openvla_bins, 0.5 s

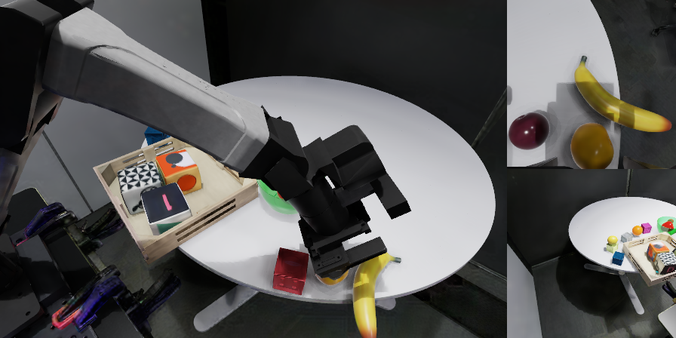R 126 147 462, 56 59 58, 10 65 -75, 74. Camera 484, 0 -76 -65

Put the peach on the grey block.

136 139 138 127 126 130 255
